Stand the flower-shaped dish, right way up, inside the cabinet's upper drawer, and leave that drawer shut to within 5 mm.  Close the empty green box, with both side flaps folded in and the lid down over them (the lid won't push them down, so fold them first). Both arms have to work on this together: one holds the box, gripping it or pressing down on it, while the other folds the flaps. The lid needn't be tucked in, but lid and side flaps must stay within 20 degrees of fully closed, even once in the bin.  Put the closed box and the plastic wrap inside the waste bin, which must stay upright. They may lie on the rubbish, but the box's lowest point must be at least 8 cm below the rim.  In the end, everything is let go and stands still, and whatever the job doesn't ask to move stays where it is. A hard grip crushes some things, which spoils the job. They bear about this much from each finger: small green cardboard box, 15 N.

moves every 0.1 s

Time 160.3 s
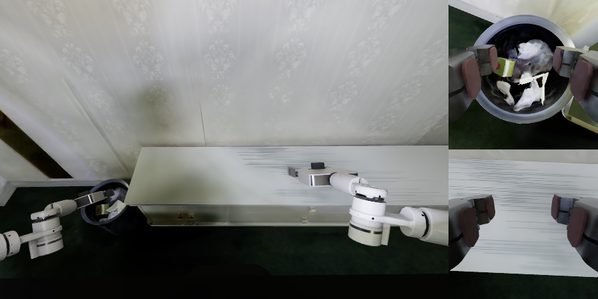C551 R580701382500577564600499501101e656618276 L331752375478582553593500538101e324616253 E500550

hold
hold
hold
hold
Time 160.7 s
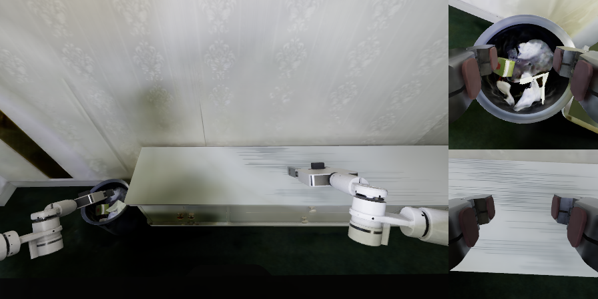C551 R580701382500577564600499501101e656618276 L331752375478582553592500538101e324616253 E500550

hold
hold
hold
hold
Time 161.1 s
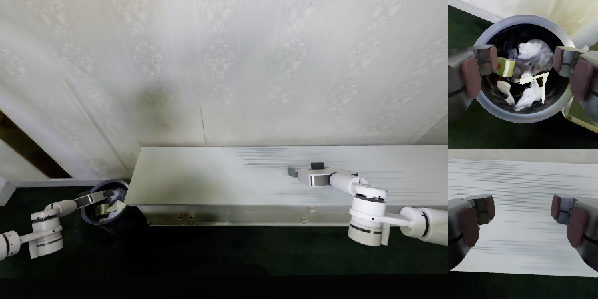C551 R580701382500577564600499501101e656618276 L331752375478582553592500538101e324616253 E500550

hold
hold
hold
hold
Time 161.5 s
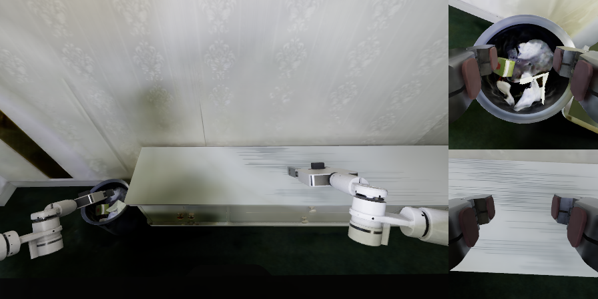C551 R580701382500577564600499501101e656618276 L331752375478582553592500538101e324616253 E500550

done
